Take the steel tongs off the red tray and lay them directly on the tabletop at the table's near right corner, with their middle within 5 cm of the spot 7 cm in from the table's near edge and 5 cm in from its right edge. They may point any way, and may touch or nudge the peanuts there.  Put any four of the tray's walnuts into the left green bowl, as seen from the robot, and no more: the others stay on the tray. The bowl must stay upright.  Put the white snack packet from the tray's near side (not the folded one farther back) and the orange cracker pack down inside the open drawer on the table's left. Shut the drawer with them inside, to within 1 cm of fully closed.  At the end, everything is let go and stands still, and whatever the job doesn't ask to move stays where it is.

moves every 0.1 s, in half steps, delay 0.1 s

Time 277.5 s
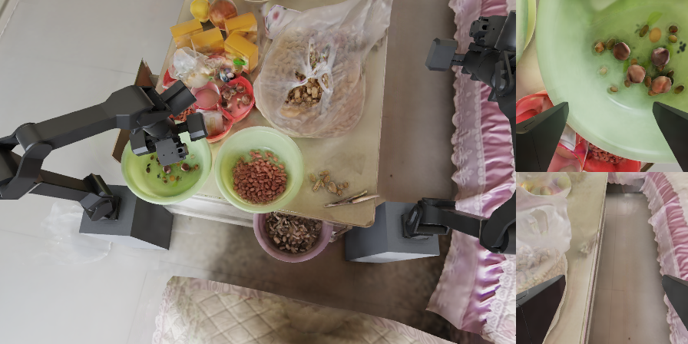C572 R617660377505562578600502492087 L453709339513599510405515475078

L561436564507492489500
L559436565507494489500
L536462539504496494500
L511488513
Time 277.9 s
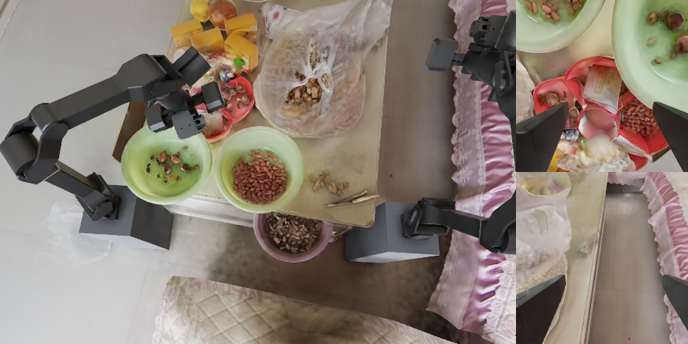C572 R617660377505562578600502492087 L465697351519597515407523471078

hold
hold
hold
L504512507499502504500
L515542520496504512500
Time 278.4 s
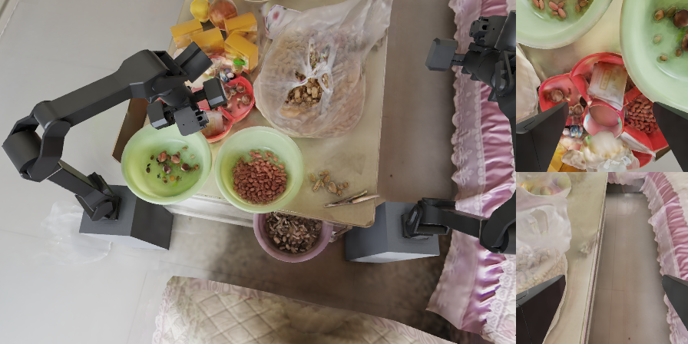C572 R617660377505562578600502492087 L466697352519597515407523471078

L526578534490506520500
L528600539489506525500
L524598534491506524500
L516570522495504516500
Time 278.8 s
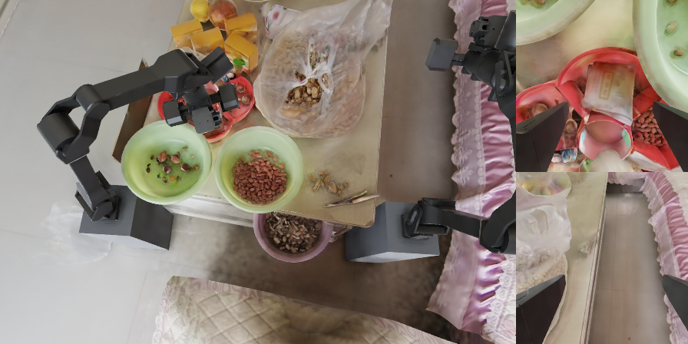C572 R617660377505562578600502492087 L470712358506599508404508473078

L508532510498502507500
L503506503
hold
hold
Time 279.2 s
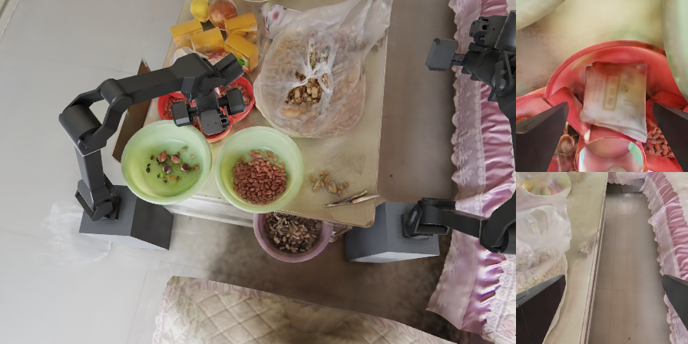C572 R617660377505562578600502492087 L471719360501600507403502474078

hold
L500502500
L497506499
L497508497
L497508497
L499508496501500497500
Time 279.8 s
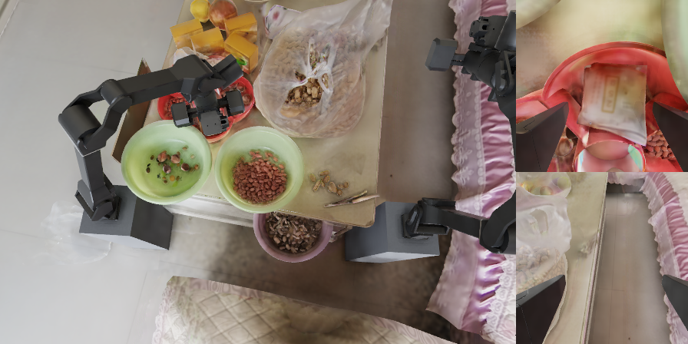C572 R617660377505562578600502492087 L471720359501600507403502474078

L499510496
L499508496
L497508497
L497506497
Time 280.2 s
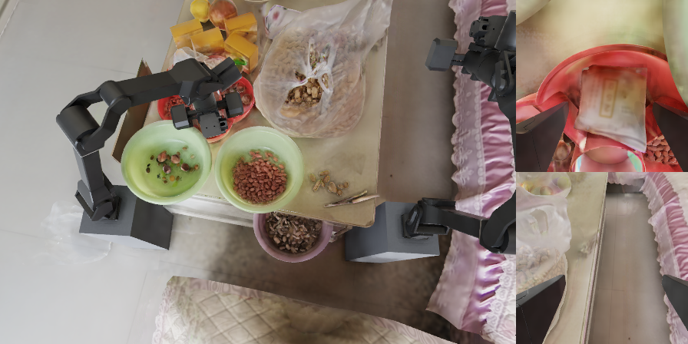C572 R617660377505562578600502492087 L471722359502600508403504474078

L499508498
L500508500
L500510500
L500510500
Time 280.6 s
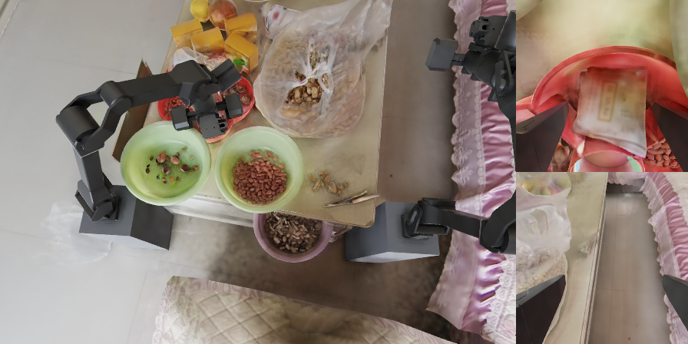C572 R617660377505562578600502492087 L470723359502600508403504474078

L500510500
L502510499
L500510500
L500512500
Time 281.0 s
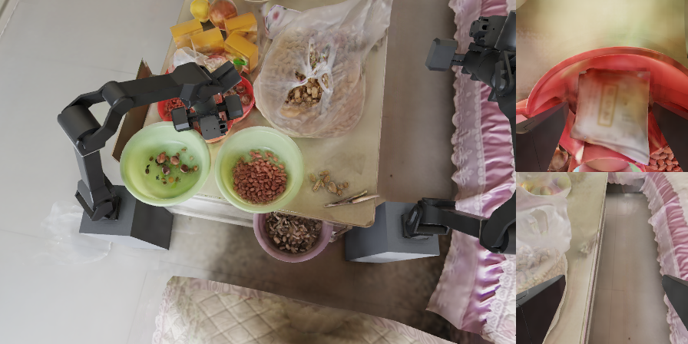C572 R617660377505562578600502492087 L470725359502600508403504474078

L500512500
L500510500
L500510500
L500510500
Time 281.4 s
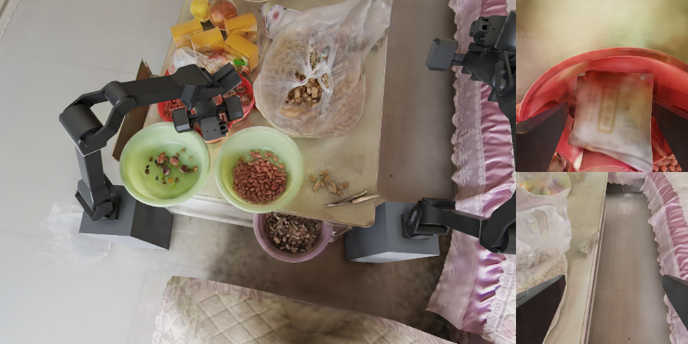C572 R617660377505562578600502492087 L470727359502600508403504474078

L500510500
L500508500
L500506500
hold
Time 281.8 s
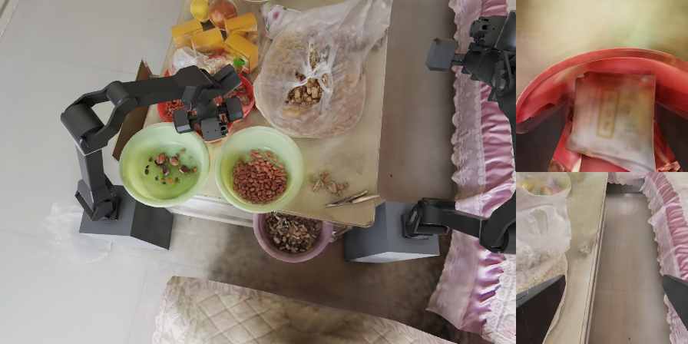C572 R617660377505562578600502492087 L470728359502600508403504474078

hold
hold
L499500498500500500495
L500498500503500501495
L500498500502500499495
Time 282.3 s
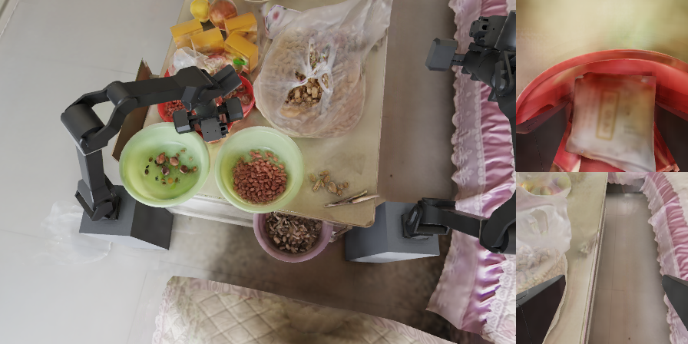C572 R617660377505562578600502492087 L470728359502600508403504474073

L500498500500500500495
L500498500500500500495
L502498499500500500495
L500498500500500500495
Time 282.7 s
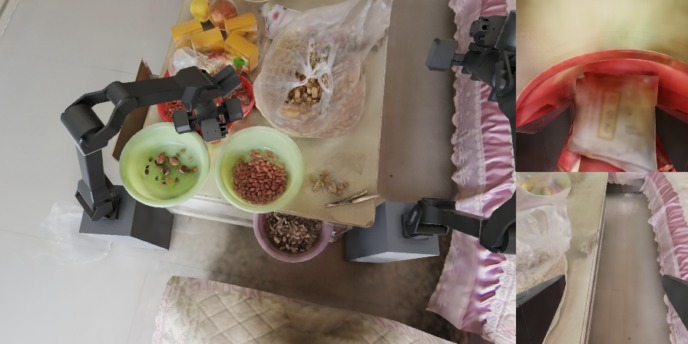C572 R617660377505562578600502492087 L470728359501600508403503474068

L502498499500500500495
L502482499500500500495
L499466498500500500495
L493446498501498497495
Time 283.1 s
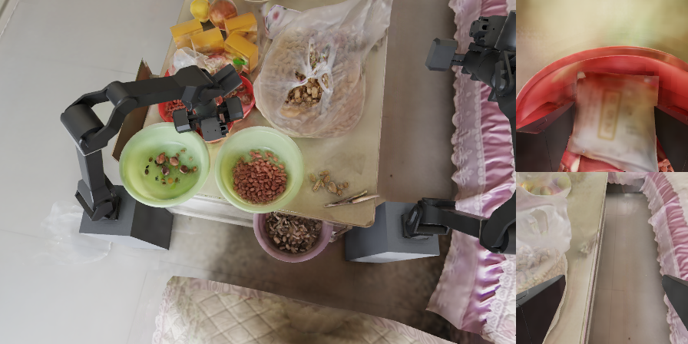C572 R617660377505562578600502492087 L470726359501600509403503474064

L485434499501494497509
L466438507502480493500
L451450512503470489500
L442460515504466486500
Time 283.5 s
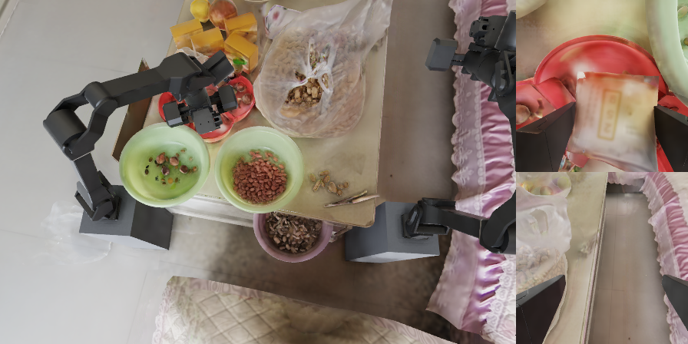C572 R617660377505562578600502492087 L466714360504599510406507466064

L442460515504466488500
L442460515504466488500
L444462514504466488500
L445464512504466488500
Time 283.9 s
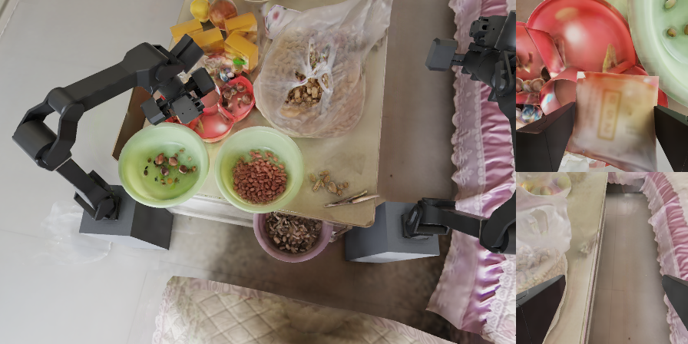C572 R617660377505562578600502492087 L454706363510598515418517446064

L445464512504464488500
L445464512504464488500
L445462512504466488500
L466478507502480493500
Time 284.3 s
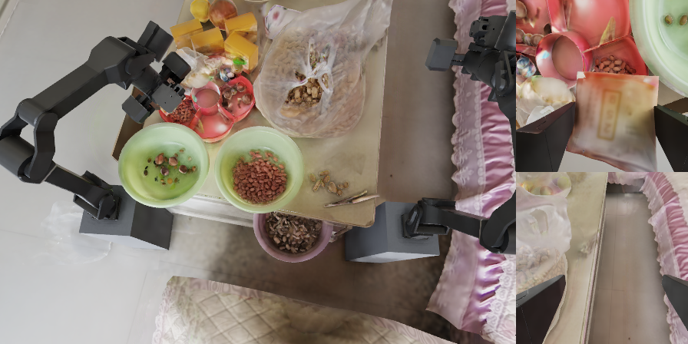C572 R617660377505562578600502492087 L443699366513597522435525428064

L490494501499494498500
hold
hold
hold
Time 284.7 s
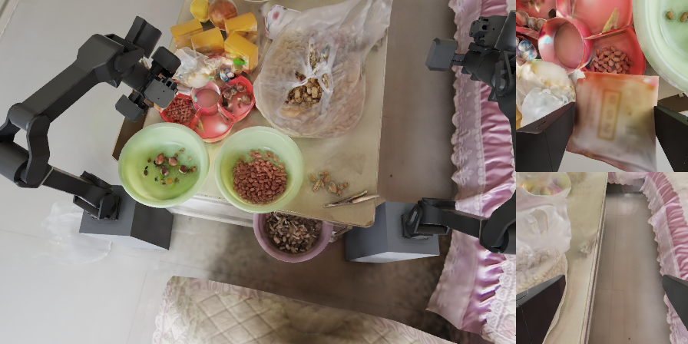C572 R617660377505562578600502492087 L441697366514596523440527424064

hold
L493504504497498499500
L478518516491494499500
L456536527482486497500
L433552533473480494500
L414562534468474487500
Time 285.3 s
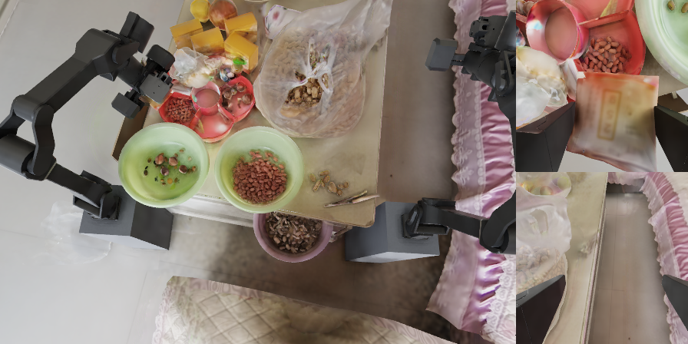C572 R617660377505562578600502492087 L435702370514598516446521419064

L403568532467470481500
L397568525467466477500
L396564517470466472500
L404556508477466470500
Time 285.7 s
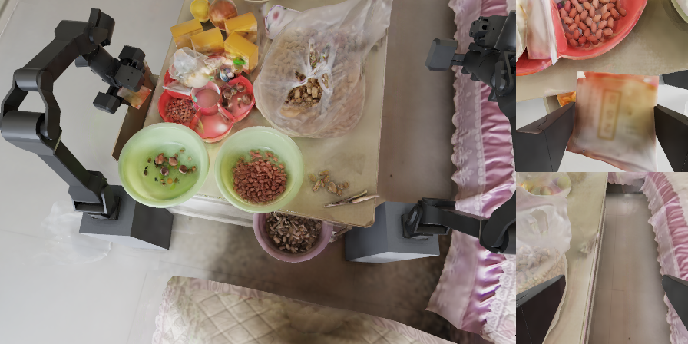C572 R617660377505562578600502492087 L415715376526597498467506406064

L418548501483470474500
L438536497487476479500
L461522498493486485500
L485508499498494494500
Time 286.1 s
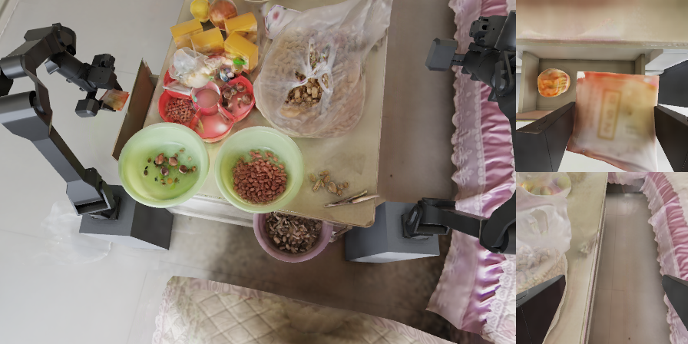C572 R617660377505562578600502492087 L400724377542590494486500401064

hold
hold
hold
hold
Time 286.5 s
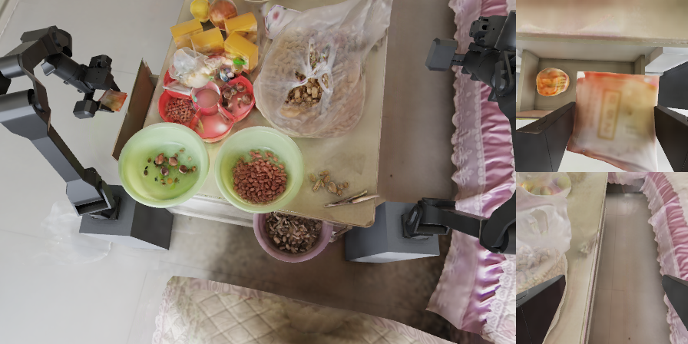C572 R617660377505562578600502492087 L399724376544590494487499401064

hold
L501506502
L504526511
L509552520501502502500
L515580527
L521600531499504504500
L526618529499504504500
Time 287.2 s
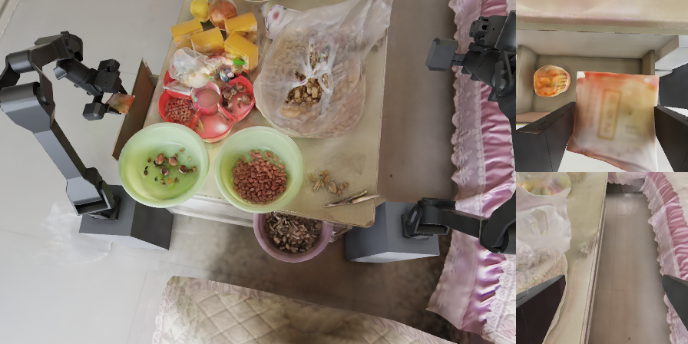C572 R617660377505562578600502492087 L401736380543590493486499401064

L531630524502504506500
L535638516504504505500
L539640504502504506500
L540638493502504506500
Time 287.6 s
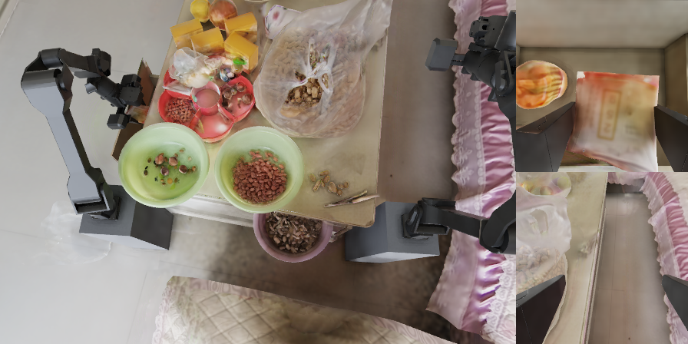C572 R617660377505562578600502492087 L407762384539592493484500401064

L538630481
L534616476501502504500
L531600471501502504500
L524582471
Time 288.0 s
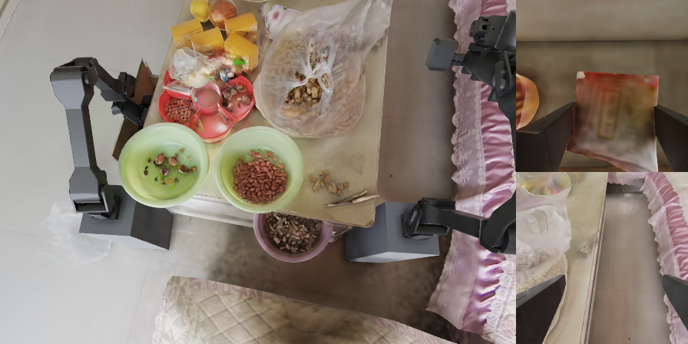C572 R617660377505562578600502492087 L415787380536593493482500402064

L517560475503502501500
L510536484
L504514494
hold
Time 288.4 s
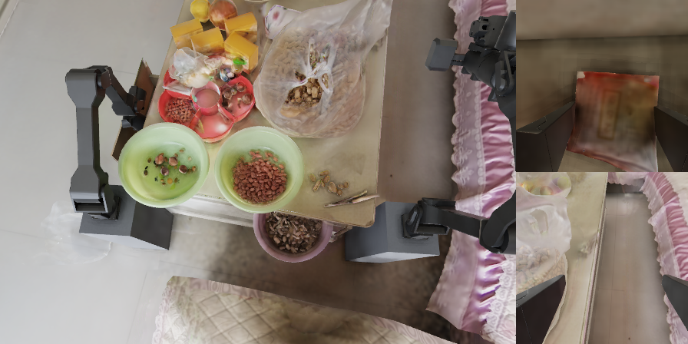C572 R617660377505562578600502492087 L418797376535593494481502402064

hold
hold
hold
hold
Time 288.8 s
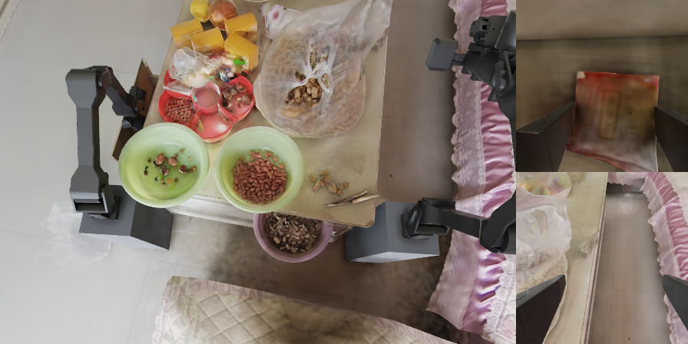C572 R617660377505562578600502492087 L418797376535593494481501402064

L500502500501500502517
L501500502501500502517
L502500499498500501509
hold
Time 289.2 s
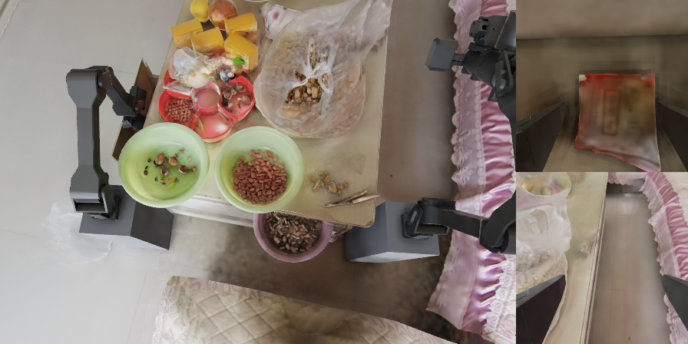C572 R617660377505562578600502492087 L418798376535594494481501402082

hold
hold
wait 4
L493480504
L485458507
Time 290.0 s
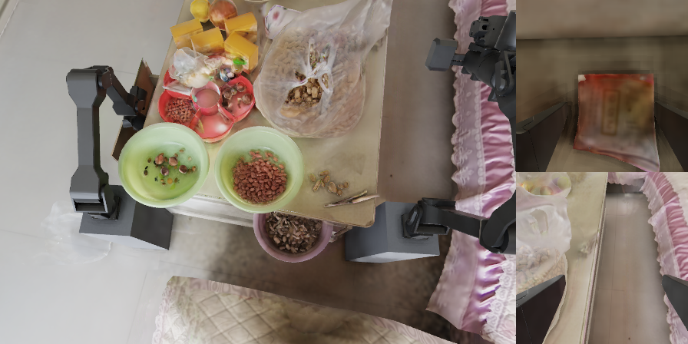C572 R617660377505562578600502492087 L418797376535594494481501402080

L476430510500498500500
L471414514500496500500
L463404516499498496500
L458404518497500490500
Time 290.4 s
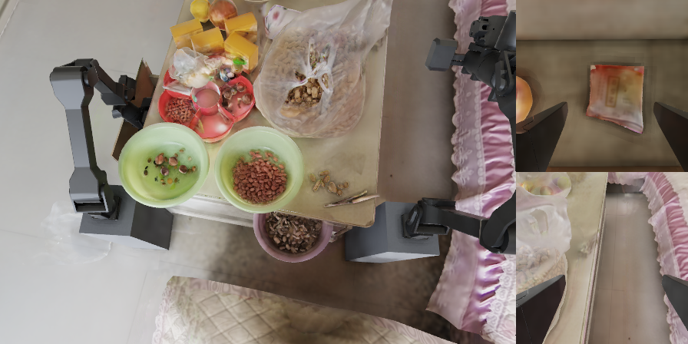C572 R617660377505562578600502492087 L413783379535593495483501401080

L452404520498500492500
L449406523498500494500
L443408525501500502500
L442410528502500506500
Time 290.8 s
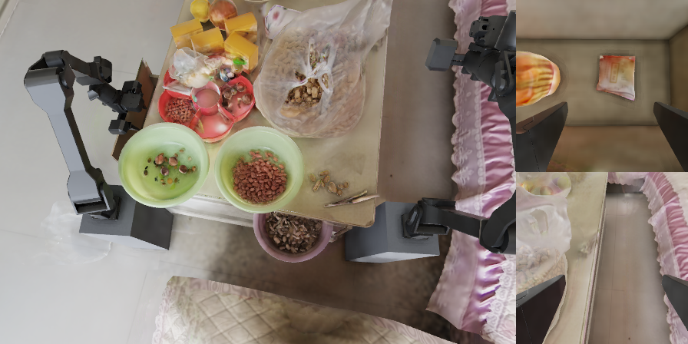C572 R617660377505562578600502492087 L403764384539592493483500401080

L439412526501500508500
L439412526501502508500
L465448514
L489482504
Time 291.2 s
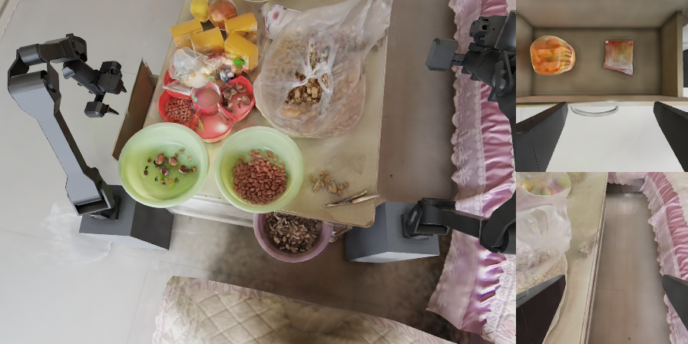C572 R617660377505562578600502492087 L392747389535593494483500401080

L501504497
hold
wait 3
L497510505
L487536517
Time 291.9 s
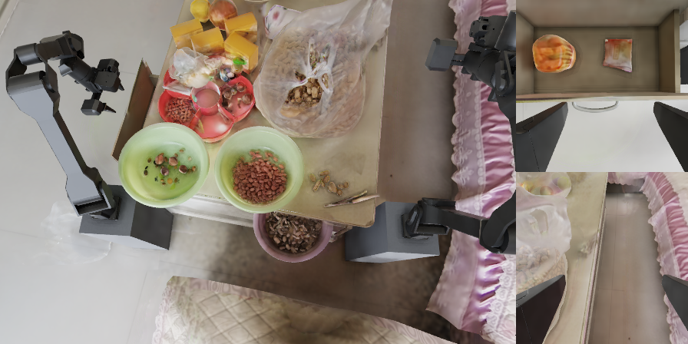C572 R617660377505562578600502492087 L391746389535594493482500402080

L473568532
L460598538
L457618535499500498500
L456628527
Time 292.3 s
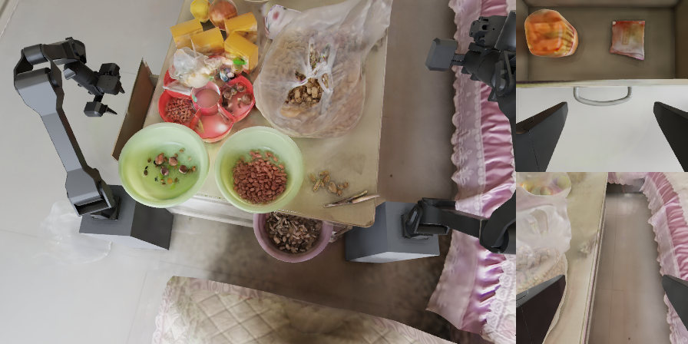C572 R617660377505562578600502492087 L385762395535593493483499402080

L462622519
L471602509
L483564506
L494526502
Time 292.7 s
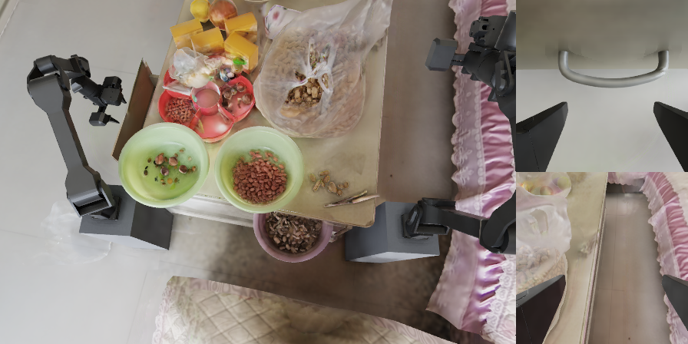C572 R617660377505562578600502492087 L379784397536593493483499401080

L499504503
hold
hold
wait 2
L512500498500500500460
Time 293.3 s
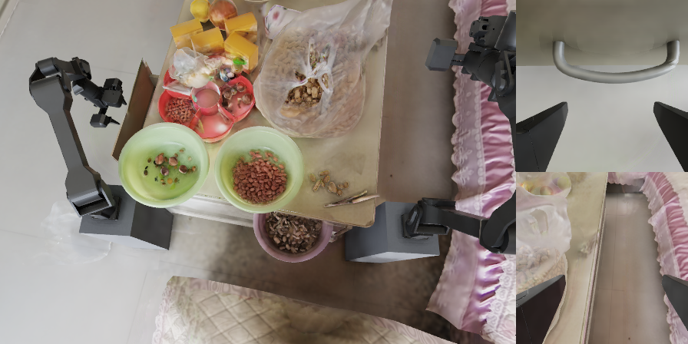C572 R617660377505562578600502492087 L378786398536593493483499401080

L524500496500498500460
L530500494500498500460
L530500494500498500465
L529500493500500500486
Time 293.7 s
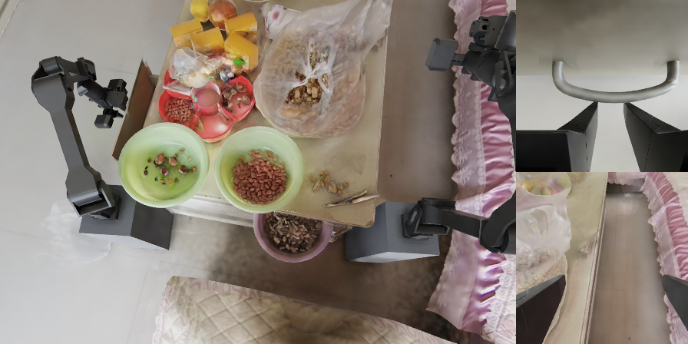C572 R617660377505562578600502492087 L383786397535593493483499401019

L530500494500500500495
L530498496502500499507
L528500495
L530498494
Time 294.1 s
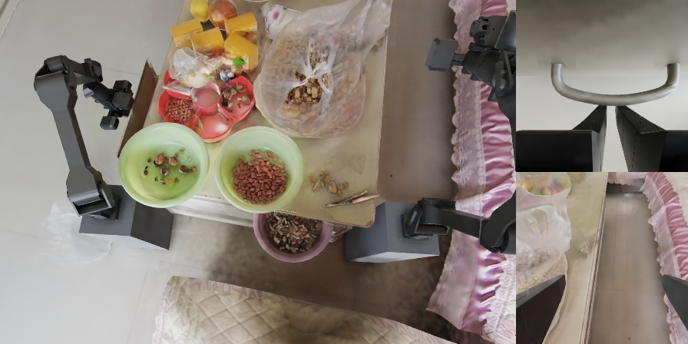C572 R617660377505562578600502492087 L387786396534594494483500401008

L532498496
L534498493
L532498494
L534498495
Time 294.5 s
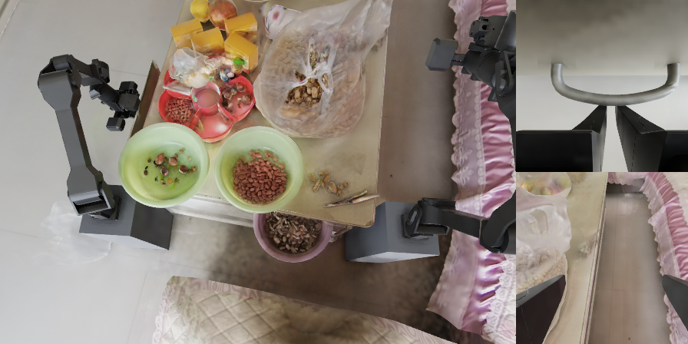C572 R617660377505562578600502492087 L393786395534594494484500401008

L528498495
L528498495
L530500494
L532500494
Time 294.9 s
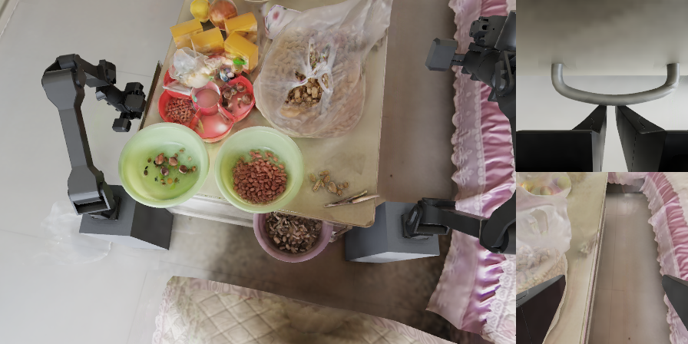C572 R617660377505562578600502492087 L398786394534594494484500401008

L534498493
L532498494
L534498493
L528500495
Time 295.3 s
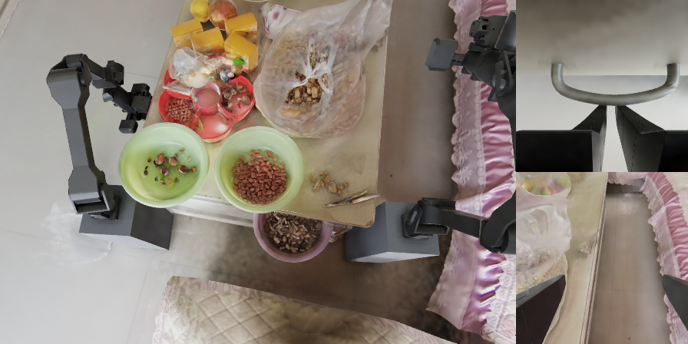C572 R617660377505562578600502492087 L404786393534594495484500401008

L528498495
L530498494
L534498493
L534500493
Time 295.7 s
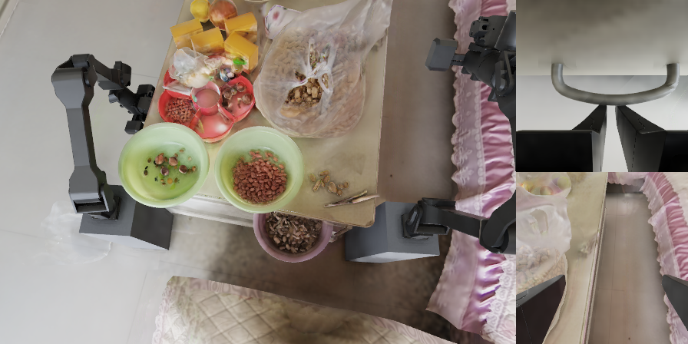C572 R617660377505562578600502492087 L409786392534594495484500401008

L532498494
L530498494499500496500
L528498495
L518498498
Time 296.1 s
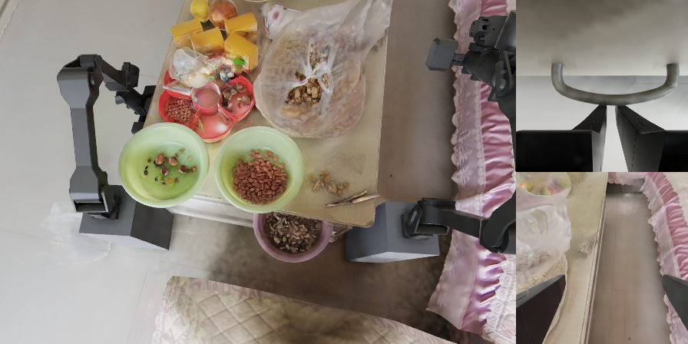C572 R617660377505562578600502492087 L415786391535594494484500401008

L518498496
L518498496
L520498496
L520500496
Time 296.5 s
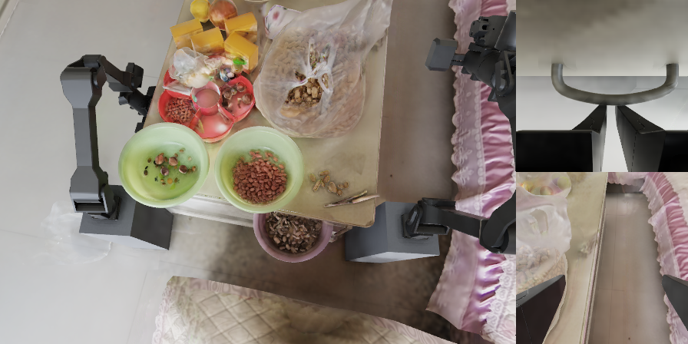C572 R617660377505562578600502492087 L418786390535593494484500401008

L516498497
L516498497
L513498496
L513500496
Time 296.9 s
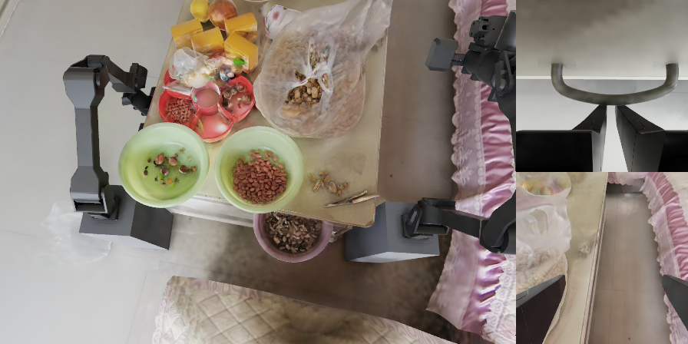C572 R617660377505562578600502492087 L420786390535594494484500401008

L512500498
L513498496
L511498496
L511498496499502498500
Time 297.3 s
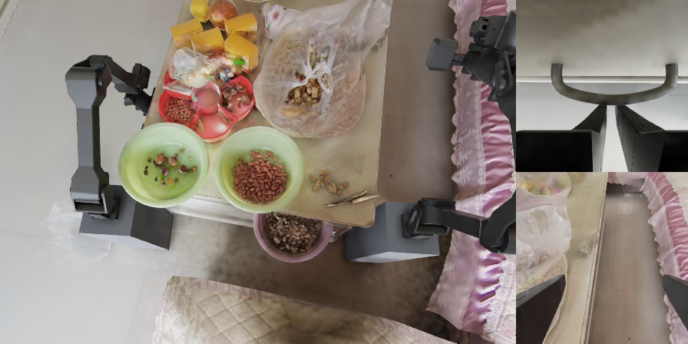C572 R617660377505562578600502492087 L422786389535594494484500401008

L512498498
L514500498
L514500498
L514498498
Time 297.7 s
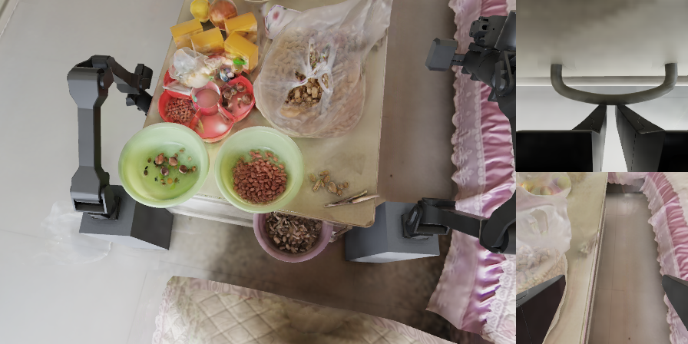C572 R617660377505562578600502492087 L424786389535593494483500401008

L511500496
L508500498
L507500496
L506498498
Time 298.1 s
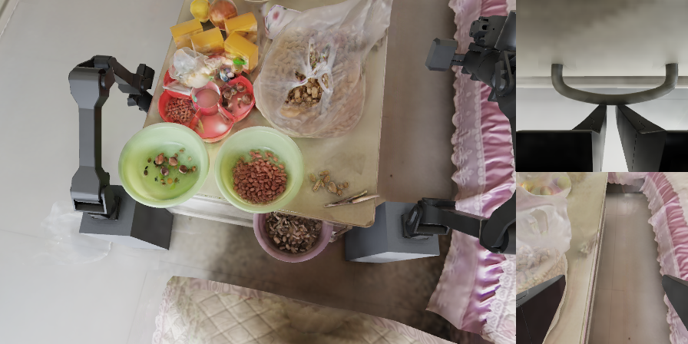C572 R617660377505562578600502492087 L425786389535594494483500401008

L506498498
L506498498
L506500498
L506500498
L506498498
L506498498
L506498498
L494498500499502498540
L482498504499502498540
L474498504499500498529
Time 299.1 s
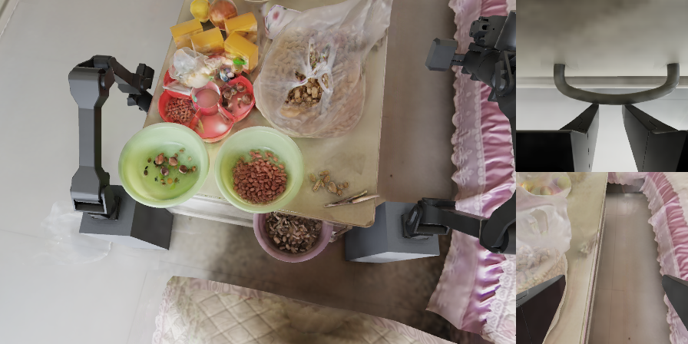C572 R617660377505562578600502492087 L425785389536593494483500401032

L470500504499500498508
L472498505
L470498506
L472498505
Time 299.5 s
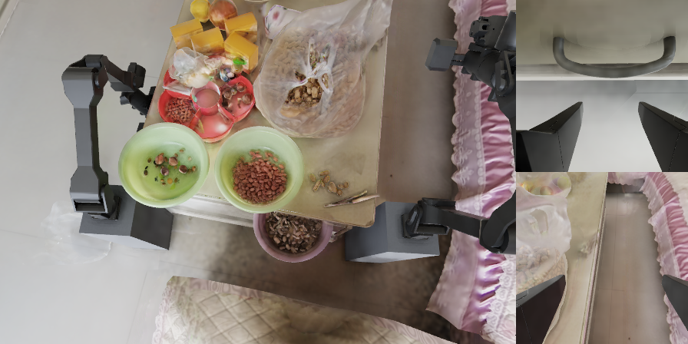C572 R617660377505562578600502492087 L419785390537593493483500401051

L476500504
L452468507
L425436508
L446452503
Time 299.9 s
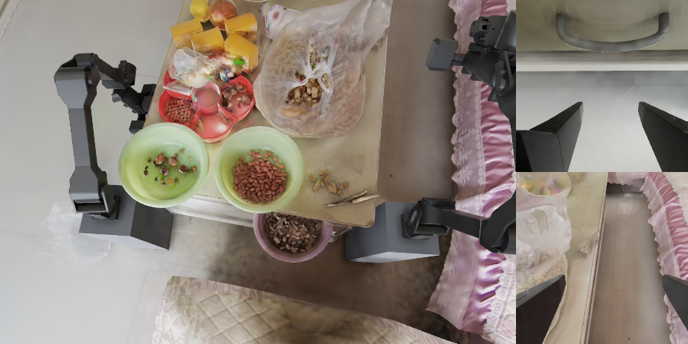C572 R617660377505562578600502492087 L411781391537593493483500402051

L484484501
L504502499
hold
hold
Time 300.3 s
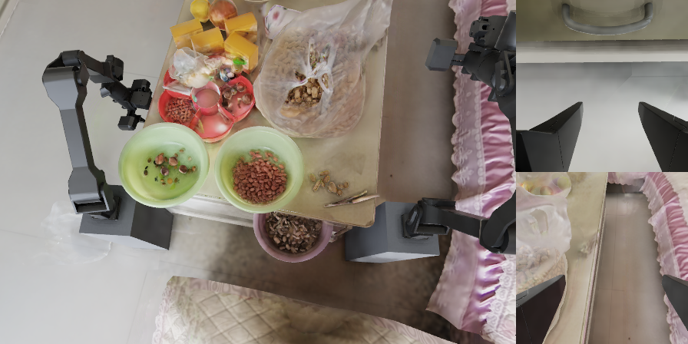C572 R617660377505562578600502492087 L407777391537593493482500402051

hold
hold
hold
hold
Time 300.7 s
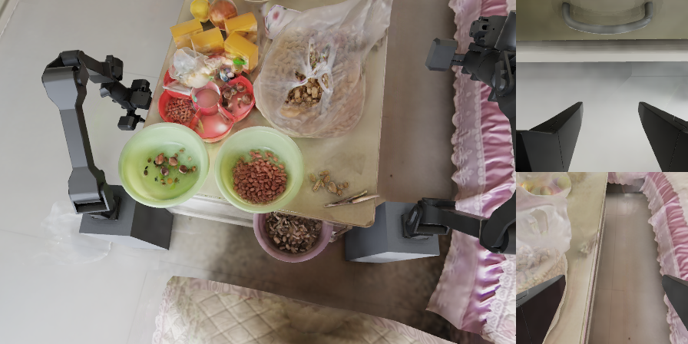C572 R617660377505562578600502492087 L406777391537593493482500402051

hold
hold
hold
hold
